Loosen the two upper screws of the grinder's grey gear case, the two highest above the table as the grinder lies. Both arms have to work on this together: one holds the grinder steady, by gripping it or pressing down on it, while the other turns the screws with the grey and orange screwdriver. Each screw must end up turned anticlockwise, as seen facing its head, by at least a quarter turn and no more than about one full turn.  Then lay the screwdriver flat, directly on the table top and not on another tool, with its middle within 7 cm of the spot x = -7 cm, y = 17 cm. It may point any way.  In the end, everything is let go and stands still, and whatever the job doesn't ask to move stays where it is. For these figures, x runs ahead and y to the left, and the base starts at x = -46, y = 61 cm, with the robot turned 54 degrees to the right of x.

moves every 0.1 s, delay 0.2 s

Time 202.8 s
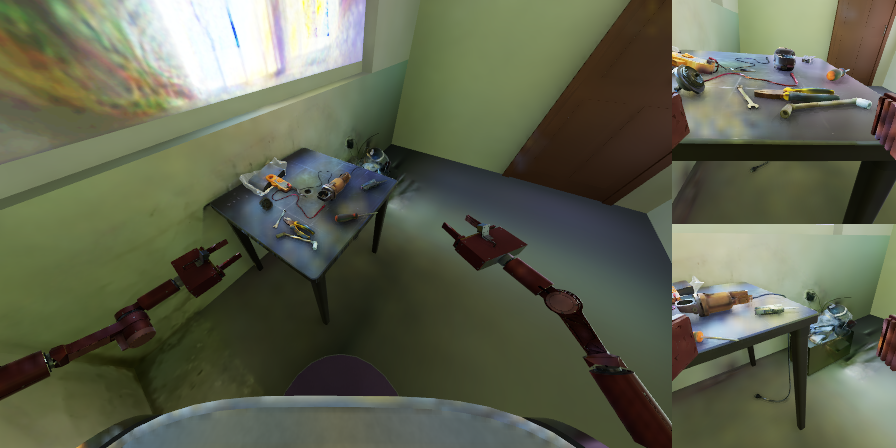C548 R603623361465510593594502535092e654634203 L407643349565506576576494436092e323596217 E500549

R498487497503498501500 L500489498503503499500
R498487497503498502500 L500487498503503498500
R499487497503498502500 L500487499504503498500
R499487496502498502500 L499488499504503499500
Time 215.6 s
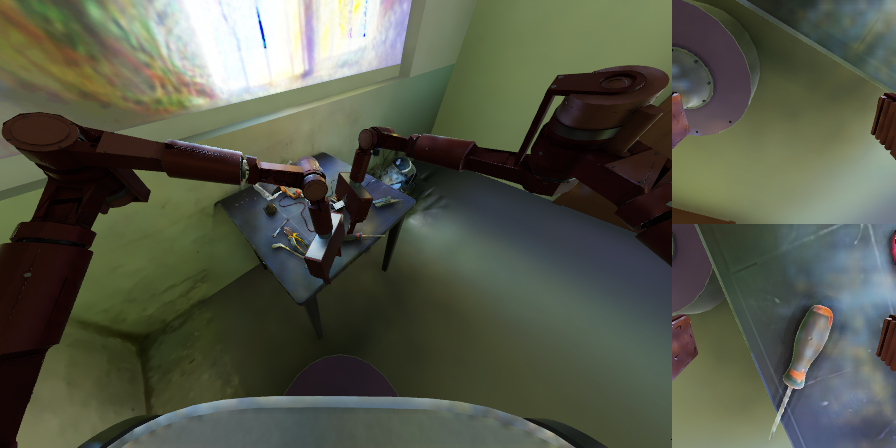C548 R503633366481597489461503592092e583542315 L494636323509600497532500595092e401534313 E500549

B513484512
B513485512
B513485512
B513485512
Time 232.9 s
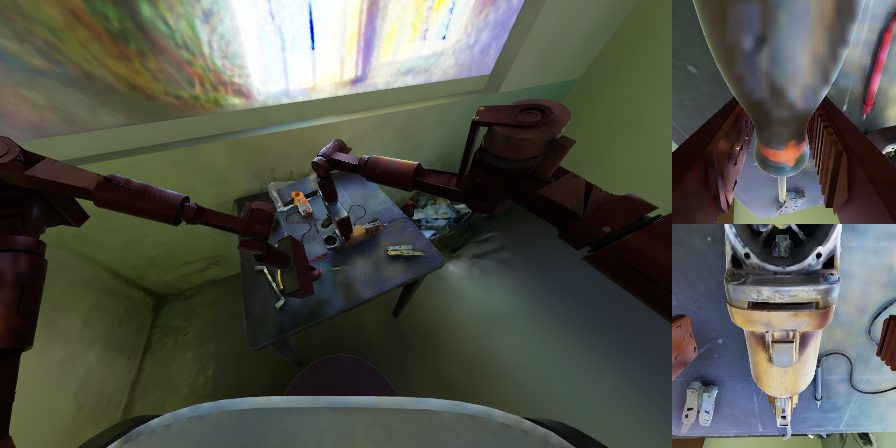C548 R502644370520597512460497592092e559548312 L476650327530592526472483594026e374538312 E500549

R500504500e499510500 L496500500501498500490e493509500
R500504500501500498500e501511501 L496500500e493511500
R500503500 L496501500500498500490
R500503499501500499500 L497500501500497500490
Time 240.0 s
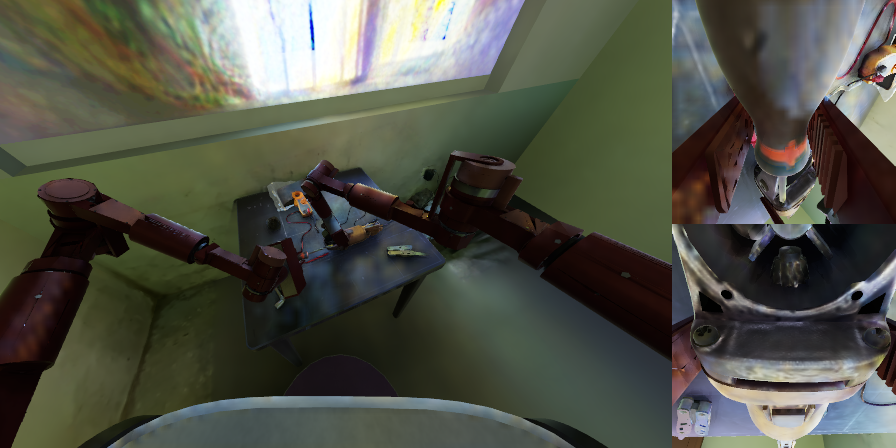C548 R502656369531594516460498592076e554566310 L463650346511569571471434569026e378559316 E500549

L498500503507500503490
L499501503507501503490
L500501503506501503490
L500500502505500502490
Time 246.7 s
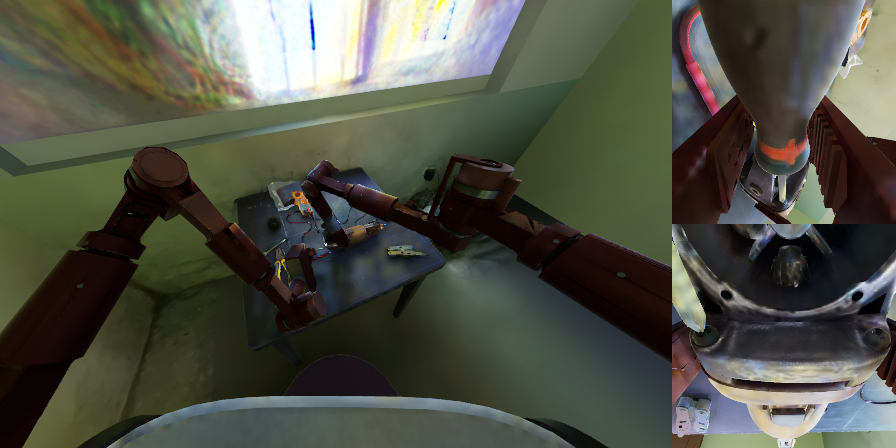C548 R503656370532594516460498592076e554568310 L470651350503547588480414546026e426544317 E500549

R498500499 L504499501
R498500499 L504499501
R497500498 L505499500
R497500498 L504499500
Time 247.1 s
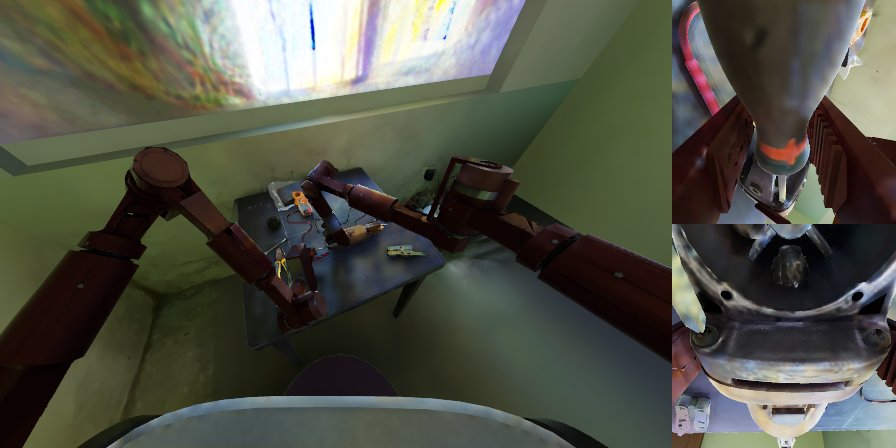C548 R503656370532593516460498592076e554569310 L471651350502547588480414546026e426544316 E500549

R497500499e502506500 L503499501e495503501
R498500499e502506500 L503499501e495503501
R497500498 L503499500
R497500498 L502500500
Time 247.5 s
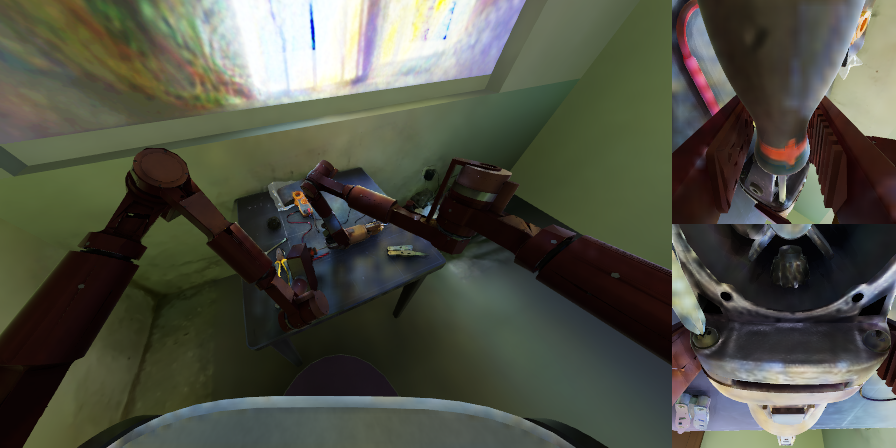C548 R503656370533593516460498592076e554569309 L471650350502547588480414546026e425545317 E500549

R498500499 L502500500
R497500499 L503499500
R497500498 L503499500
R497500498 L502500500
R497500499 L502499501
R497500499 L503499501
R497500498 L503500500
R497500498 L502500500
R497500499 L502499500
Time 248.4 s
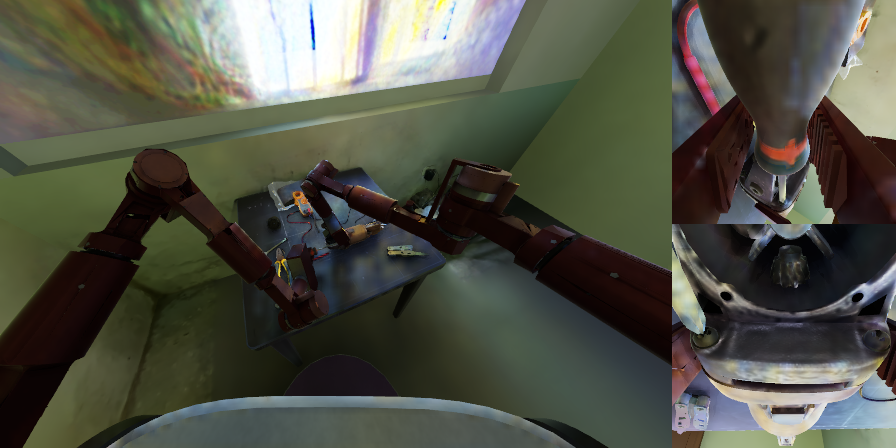C548 R503656370533593516460498592076e554570309 L471651350502547588480414546026e425545317 E500549

R497500498 L503499500
R497500498 L503500500
R497500499 L503500500
R497500499 L502499501496501499490
R497500498 L502499501493501497490
R498500498 L502498501489501495490
R497500498 L502498501484501493490
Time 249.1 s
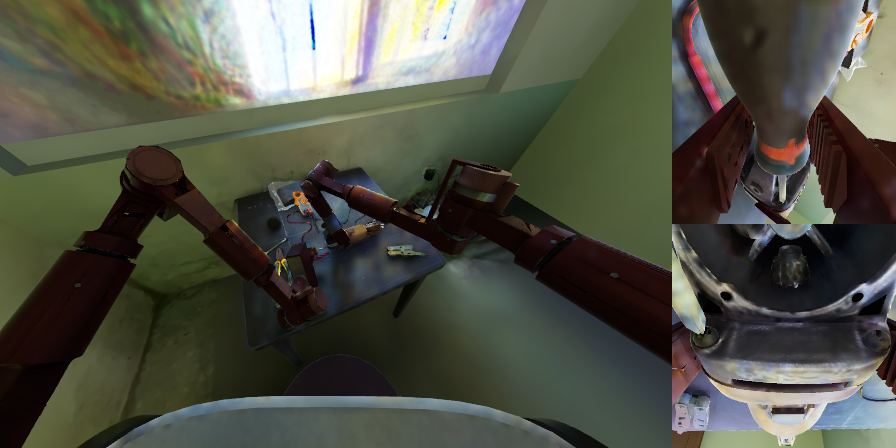C548 R503656370533593516460498592076e554570309 L471651350503551586478416550026e421543317 E500549

R497500499 L501497502484501493490
R497500499 L501497503484501494490
R497500498 L501498502491500496490
R497500498 L501497502e491502500
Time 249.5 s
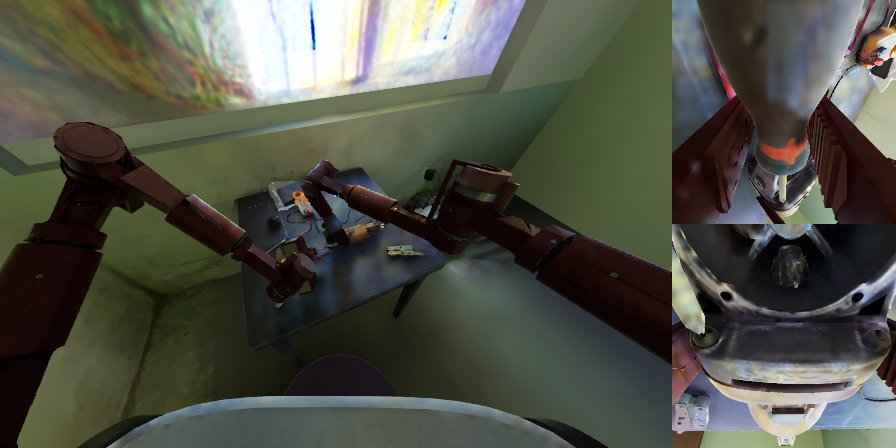C548 R503656370533593516460498592076e554570310 L471651350509569572471433568026e407536317 E500549

R497500498 L502499500
R497500499 L502499501
R497500499 L502499501
R497500498 L502499500
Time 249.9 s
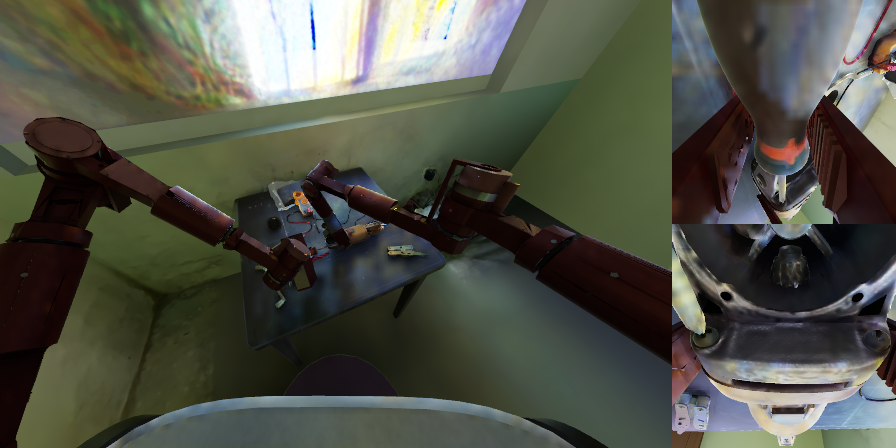C548 R503656370533593516460498592076e554570310 L471651350510572569470436571026e401534317 E500549

R497500498 L502499501
R497501498 L502499501
R497500499 L502499500
R497500499 L503499501
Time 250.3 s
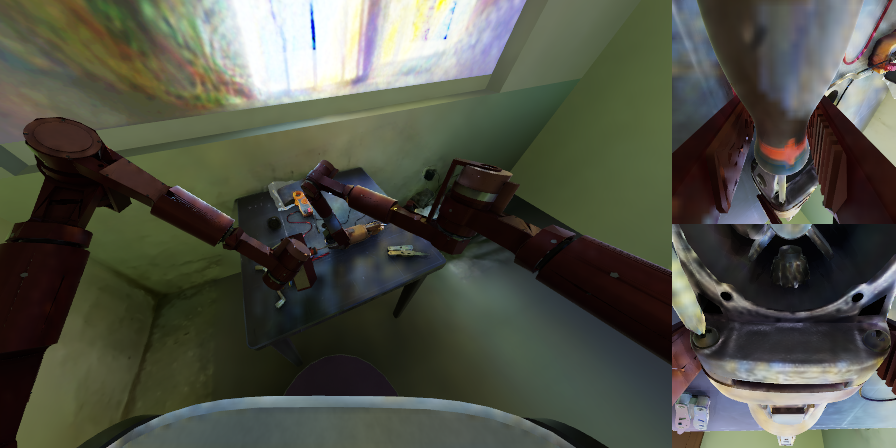C548 R503656370533593516460498592076e554570310 L471651350510572569470437571026e400534317 E500549

R497500498 L503499501
R497500498 L502499500
R497501498
R497500499 L502499501497501498490
R497500499 L502499501493501497490
R497500498 L502499502489501495490
R497500498 L502499501486500493490
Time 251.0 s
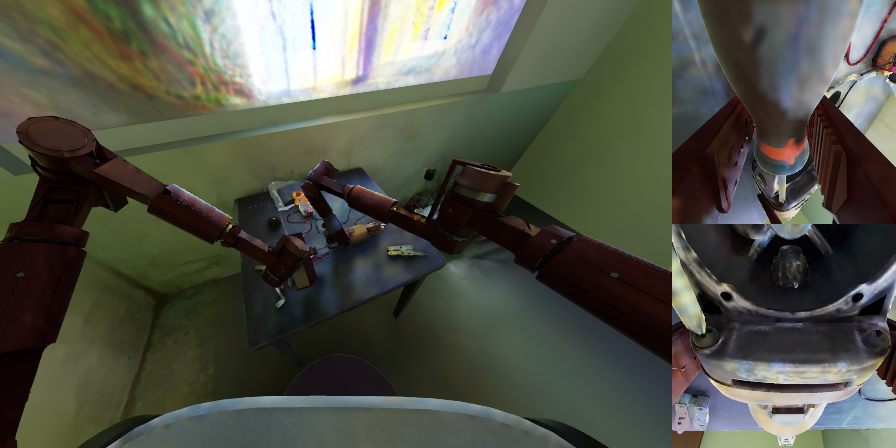C548 R503656370533593516460498592076e554570310 L471651350512575565468441574026e397533316 E500549

R497500499 L501498502485500493490
R497500498 L501498502484501493490e468499493
R497500498 L501498502485500493490e469503494
R497500499 L502498502484499492490
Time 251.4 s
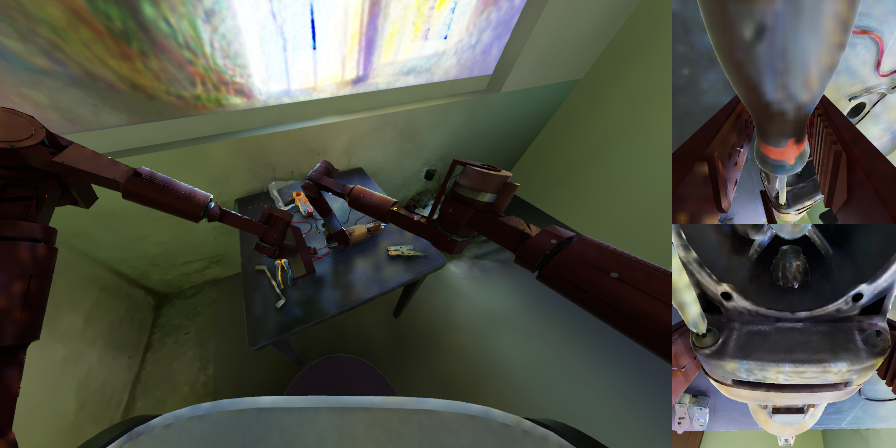C548 R503656370533593516460498592076e554570310 L471651350518586548464460584026e387530314 E500549

R496500498 L502498502484500492490
R497500498 L502498502485499492490
R497500498 L502499501484499492490
R497500499 L502499501484499492490
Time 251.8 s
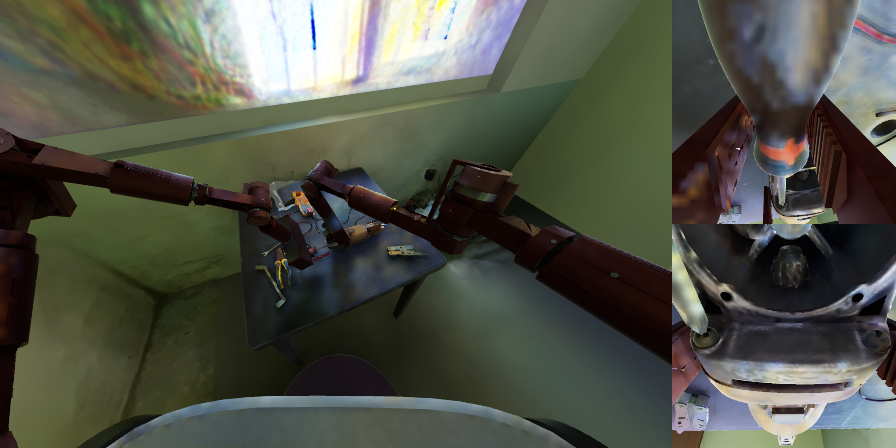C548 R504656370533593516460498592076e554570310 L471651350527593526461486591026e375534312 E500549

R497500499 L502499501484498492490
R496501498 L502500501484499492490
R496501498 L502501501491499495490
R497500498 L502500500498499498490
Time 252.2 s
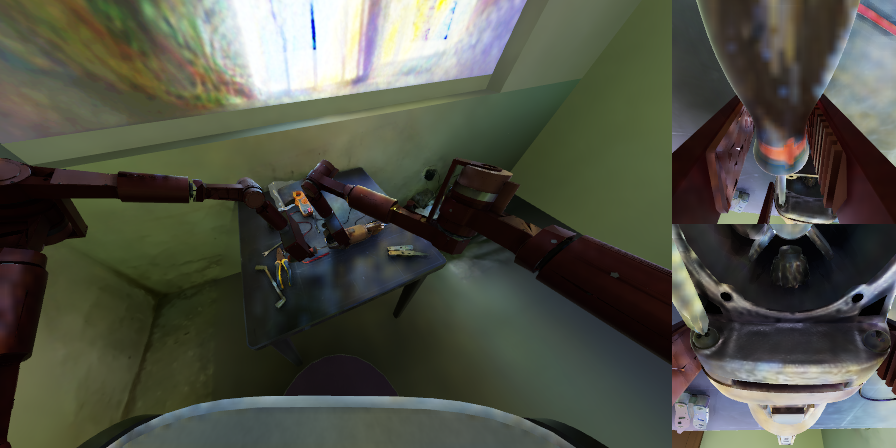C548 R504656370533593516460498592076e554570310 L472651349537593503461513591026e367546311 E500549

R497500498 L502498501
R497500499 L502499501
R497500498 L503498501
R496500498 L502498502
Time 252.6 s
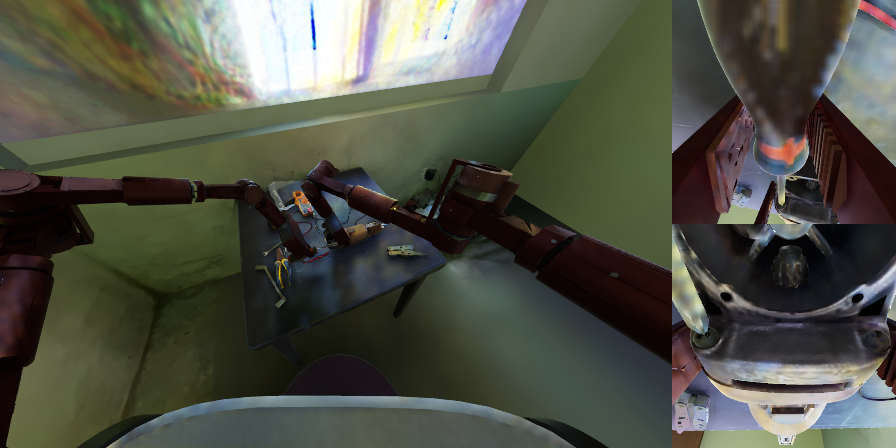C548 R504656370533593516460498592076e554570310 L472652349540592498461519590026e365551311 E500549

R497500498 L502499502
R497500498 L502499501
R497500499 L502498501
R496501498 L502498501
R496501498 L502499501
R497500498 L502499501
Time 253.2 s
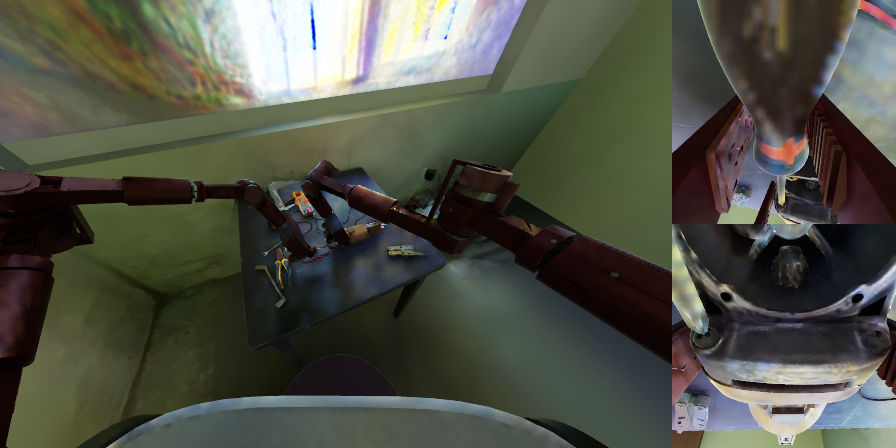C548 R504656370533593516460498592076e554570310 L472652349540592498461519590026e365551311 E500549

R497500498 L502498502
R497500498 L502498502
R497500498 L502499501
R497501498 L503499501
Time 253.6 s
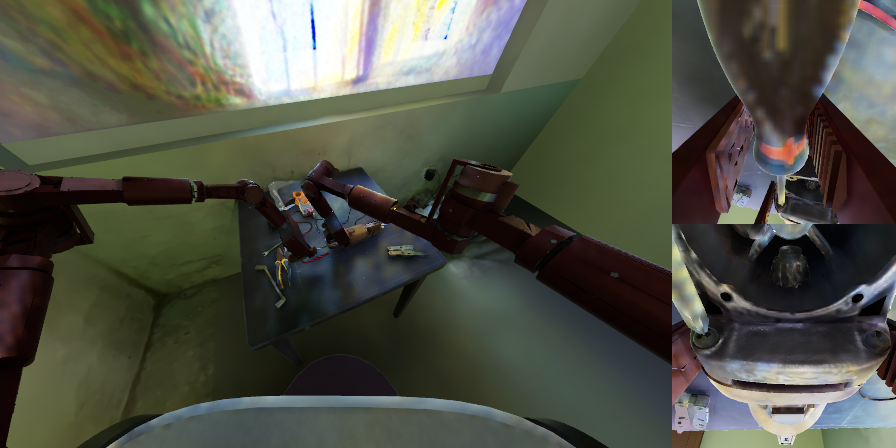C548 R504656370533593516461498592076e554570310 L472652349540592498461519590026e365551311 E500549

R497501498 L503498501
R496500498 L502498501497500498490
R496500499 L502499502493500496490
R497500498 L502500501488499494490
R497500498 L503500500485499493490
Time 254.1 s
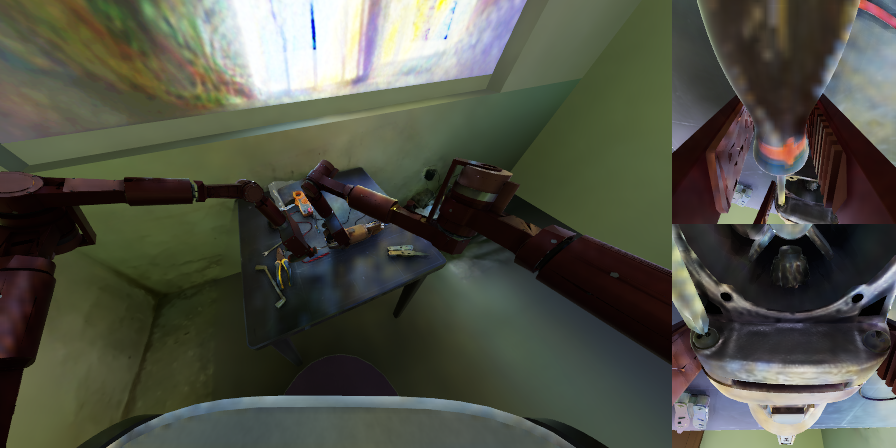C548 R504656370533593516460498592076e554570310 L472652349541591495462523590026e365553311 E500549

R497500498 L503499501484499492490
R497501498 L503500501484499492490
R496500498 L503500501484499493490
R496500498 L503500501484499493490
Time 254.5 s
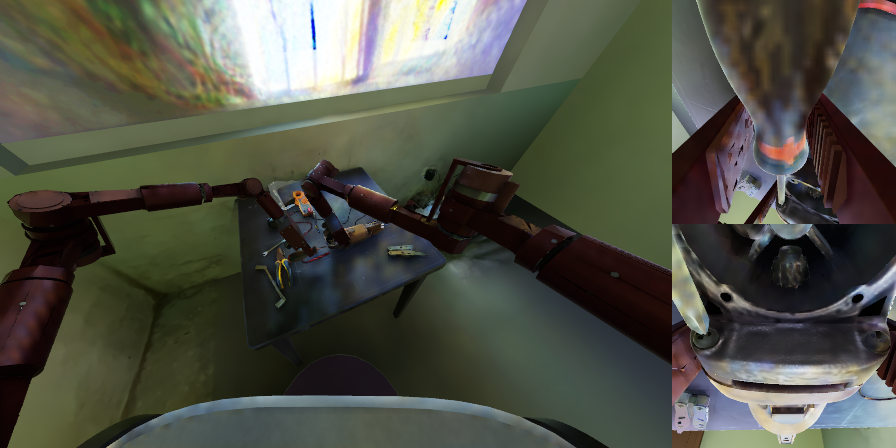C548 R504655370533593516461498592076e554570310 L472651349550583475465545582026e367563312 E500549

R497501498 L503500500484499492490
R497500498 L503500500484499492490
R497500498 L504500501484499493490
R497500498 L504500501484499493490
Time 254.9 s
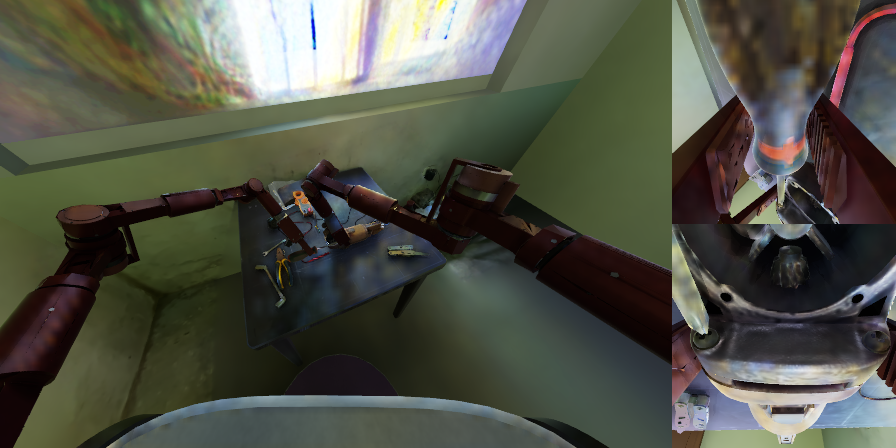C548 R504655370533593516461498592076e554570310 L472651349558569457471567568026e374574313 E500549

R497501498 L503501501484499493490
R496501498 L504500501484499493490
R496500498 L504500501491499496490
R497500498 L504501501
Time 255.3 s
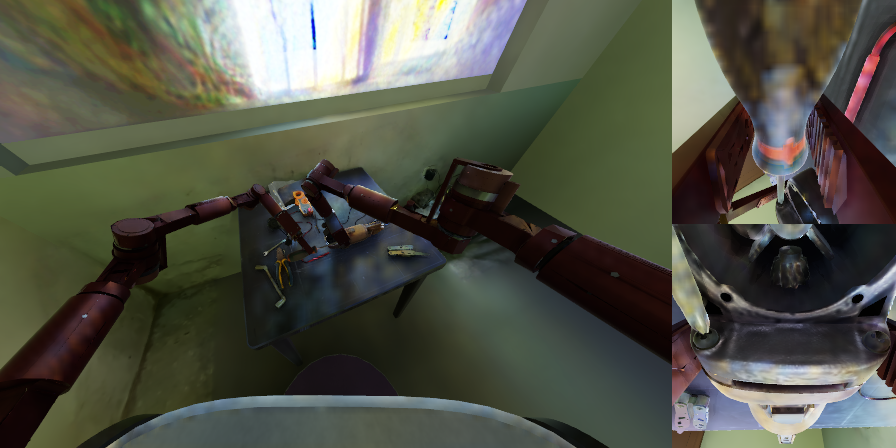C548 R504655371533593517461497592076e554570310 L472651349564550442479584549026e386584314 E500549

R497500498 L503500502
R496500498 L502500501
R496501498 L502500501
R496501498 L503499502
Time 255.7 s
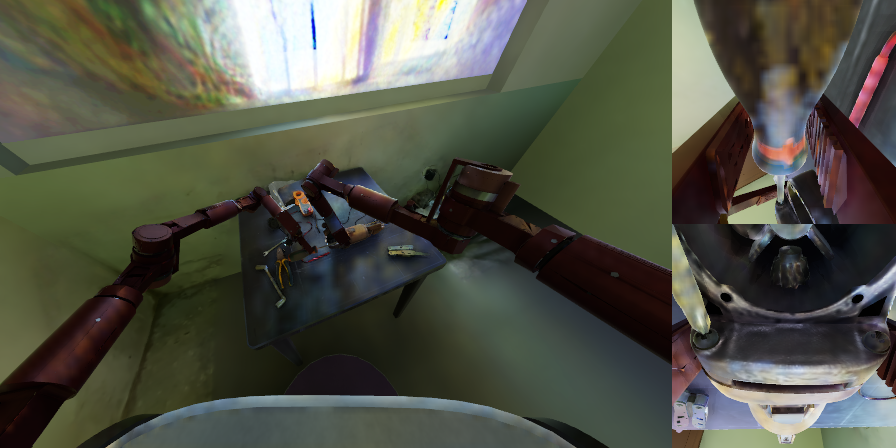C548 R504655371533593517460498592076e554570310 L472651349565546440481587545026e392588314 E500549

R496500497 L502499502
R496500497 L502500501
R496501498 L502500502
R496501498 L502499502
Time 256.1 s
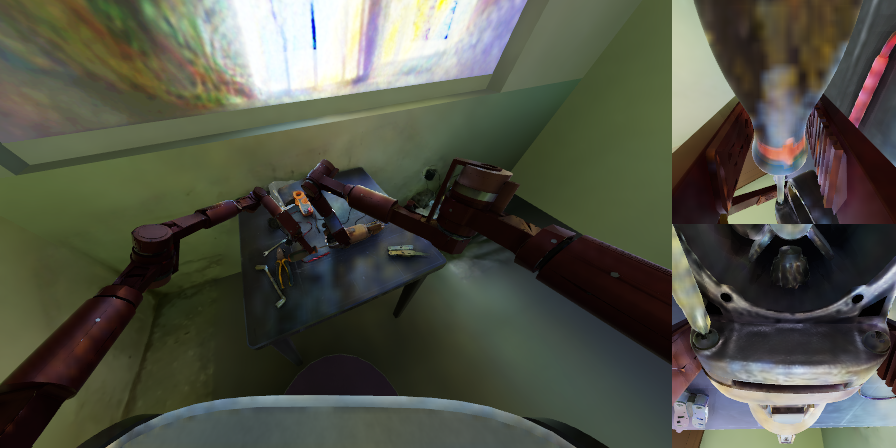C548 R504655371533593517461498592076e554570310 L473651349565546440481587545026e391588314 E500549

R496500497 L502499501
R496500497 L502500502
R496500498 L502500502
R496500498 L502499501
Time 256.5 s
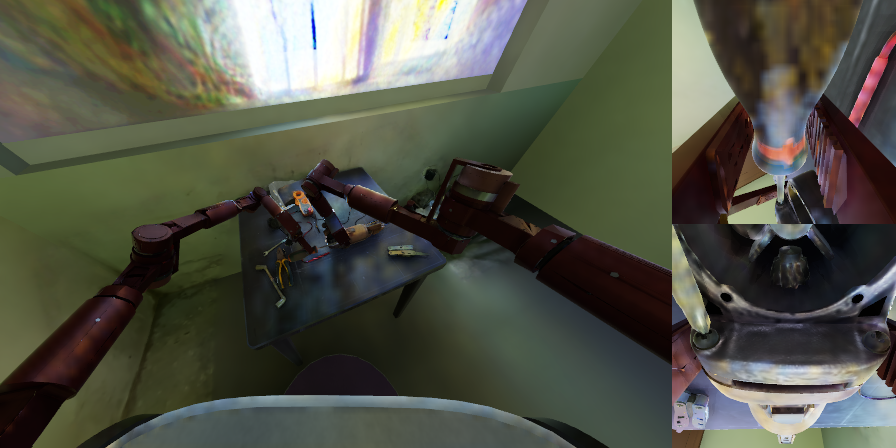C548 R504656371533593517461498592076e554570310 L473651349565546440481587545026e391588314 E500549

R496501497 L502499501
R496501497 L502500502
R496500498 L502500502
R496500498 L502499501
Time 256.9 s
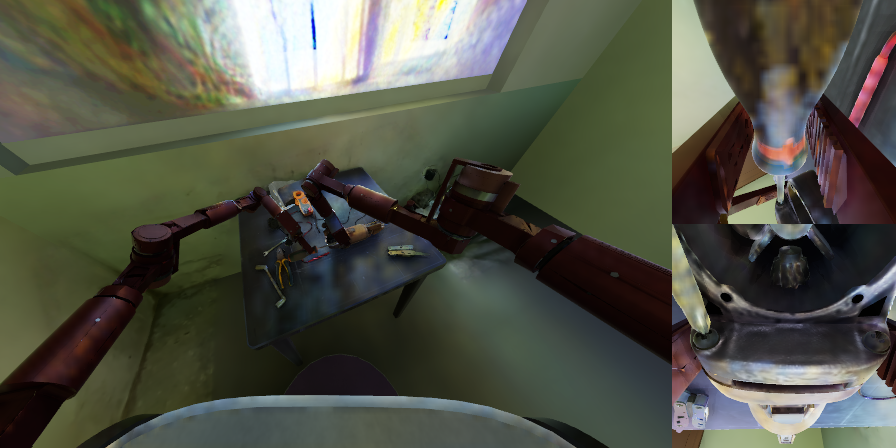C548 R504656371533593517460498592076e554570310 L472651349565546440481587545026e391588314 E500549

R499501499 L498500499
R502501500 L494501497
L491500495
L488499495
L487500495
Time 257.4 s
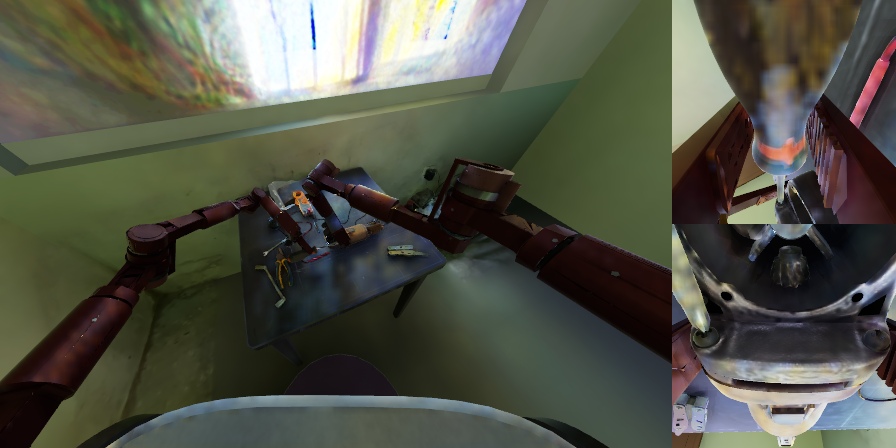C548 R503656371532593516460497592076e555570310 L472651349566546441480587545026e388588314 E500549

L489501498505499502490
Re503507500 L491501500510499504490
Re503508500 L493500501514500506490
L495499503516500507490
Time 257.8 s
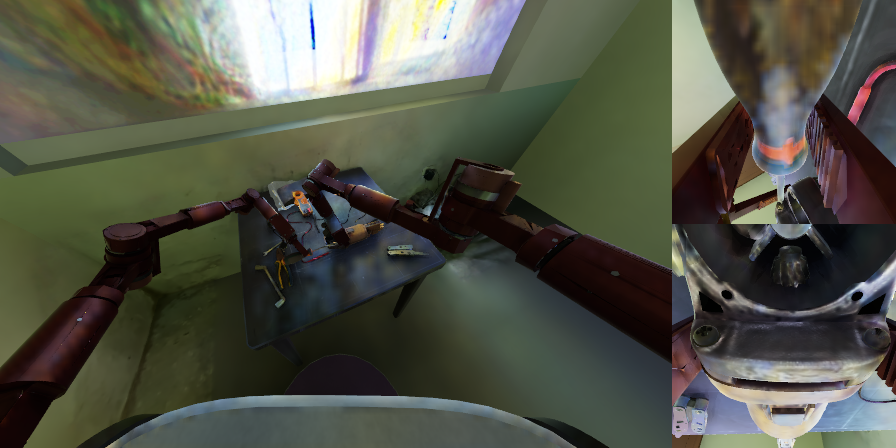C548 R503656370531594516460497592076e555570310 L467652347566550444478584550026e379584312 E500549

L496499505517500507490
L496500505517500508490
L496499505517500508490
L496499505517500507490
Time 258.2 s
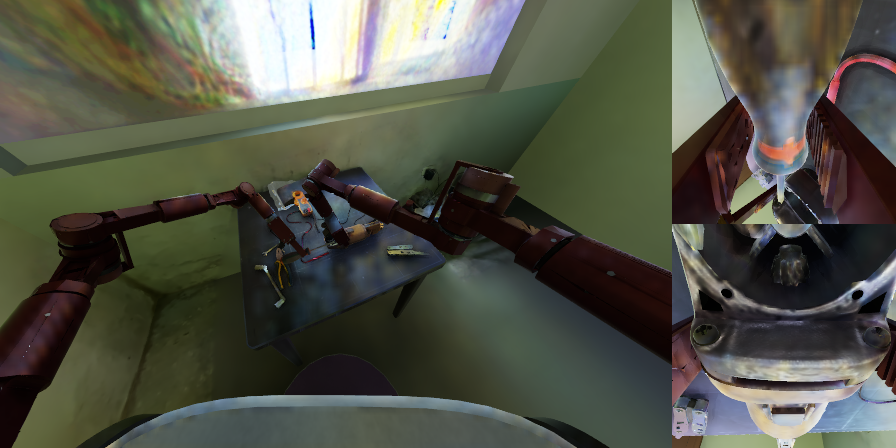C548 R503656370531594516460497592076e555571310 L465652348559569458470567568026e367574310 E500549

L496499505516500507490
L497500504516501507490
Re502507500 L496500505517501507490
Re502507500 L496499505517500507490
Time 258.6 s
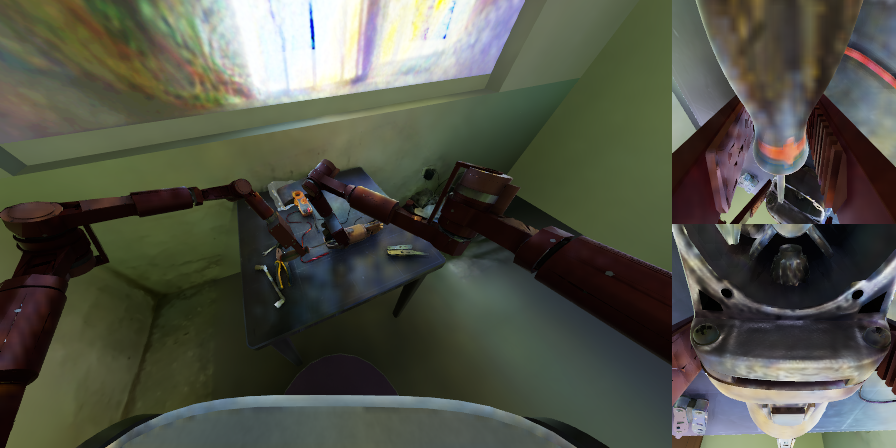C548 R503656370531594516460497592076e555572310 L464652350551583477464544582026e360565308 E500549

L497499505517500507490
L497500504517501507490
L497499505517501507490
L497499505517500508490
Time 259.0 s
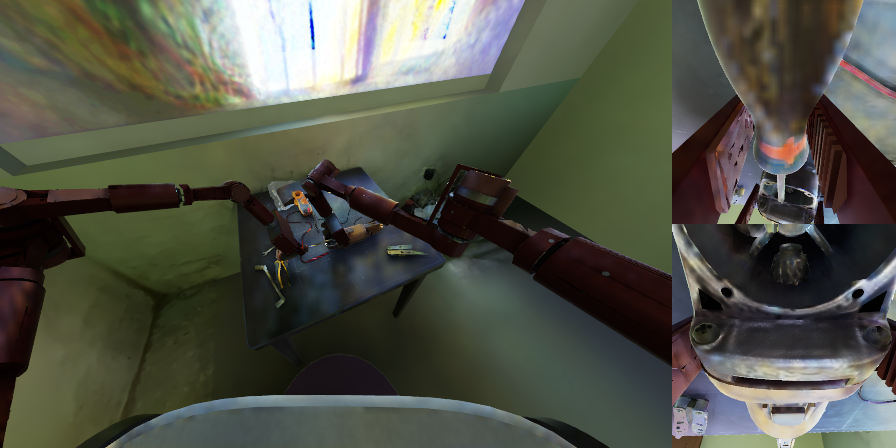C548 R503656370531594516460497592076e555573310 L463652352541591500460518590026e358555307 E500549

L496499505517501508490
L497499505517501507490
L497499505517501507490
Re502507500 L497499504517502508490
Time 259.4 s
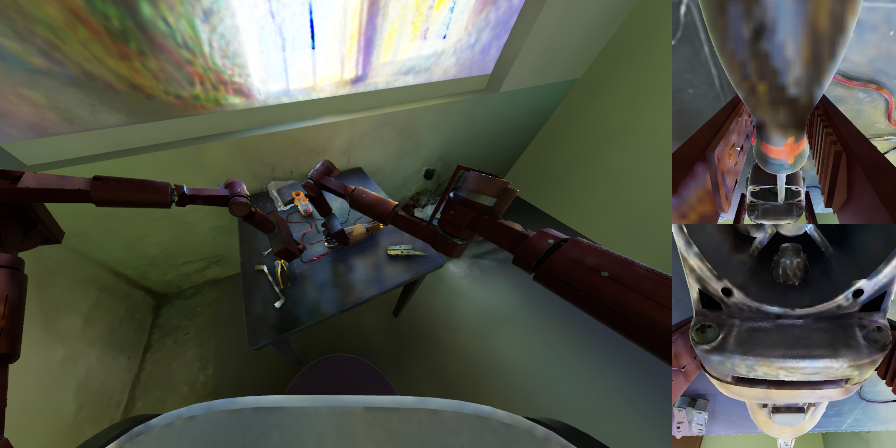C548 R503656370531594516460497592076e555574310 L460652355531592524459490591026e361544308 E500549

Re502507500 L498499505517501508490e521490507
L499499504517501508490
L498499503517501508490
L497500505517501508490
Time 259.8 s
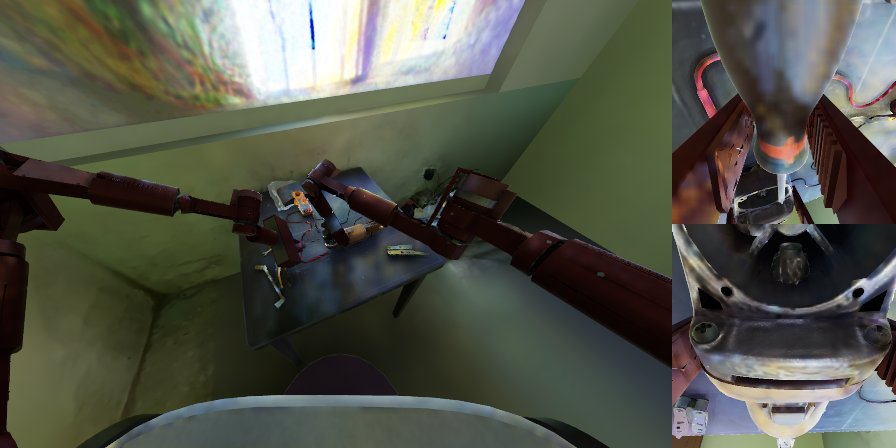C548 R503656370531594516460497592076e555575310 L459651358519584550462459583026e370538311 E500549

L499500503517502508490
L499500503517501508490e517525510
L499500503516501507490e518526510
L498501502516500507490
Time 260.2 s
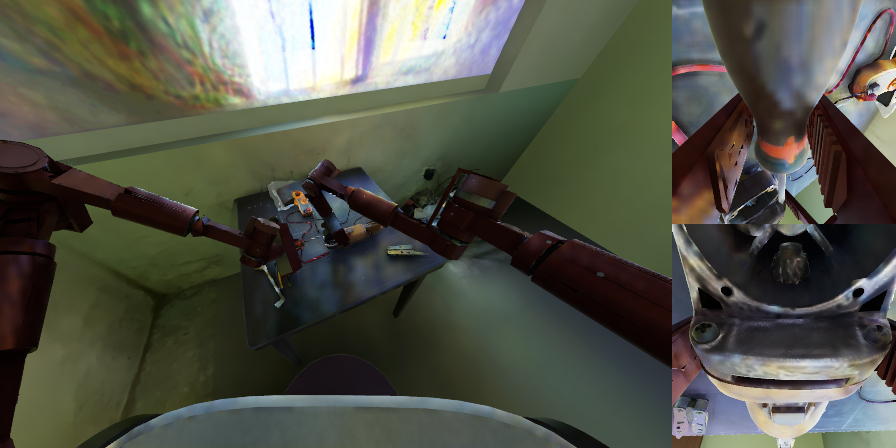C548 R503656370531594516460497592076e555575310 L458651359511572568468437571026e377542314 E500549

L498500502516500507490
L500501501514501507490
Re502506500 L500501501509501505490
Re502507500 L501500501511501505490e537500505
